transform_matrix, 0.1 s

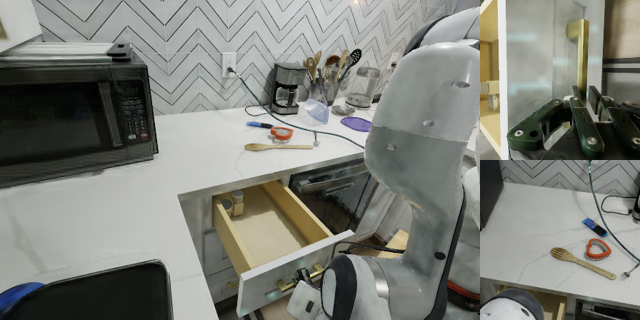R 238 230 -143, 61 -42 -68, -68 17 -72, 19. Camera 87 610 477, 63 -56 -54, -63 -78 6
matrix: -0.414 -0.677 0.608 0.238 -0.893 0.172 -0.417 0.230 0.178 -0.715 -0.676 -0.143; gripper: 0.019

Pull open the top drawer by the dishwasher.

matrix: -0.414 -0.689 0.594 0.218 -0.890 0.171 -0.422 0.232 0.189 -0.704 -0.685 -0.143
